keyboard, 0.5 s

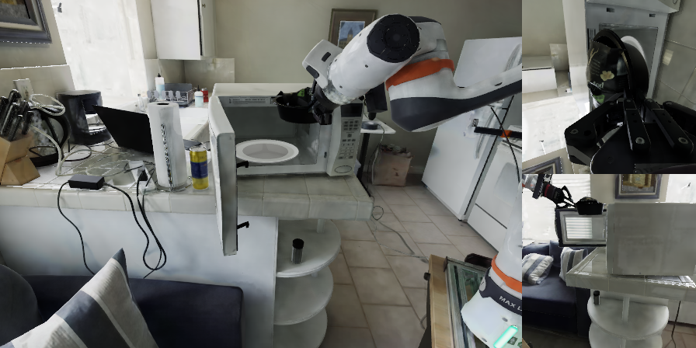R 140 130 731, -14 45 88, 9 89 -44, 10. Camera 440, 1 41 91, 100 -2 0

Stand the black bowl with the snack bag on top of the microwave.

> a14 r70 w87 x9
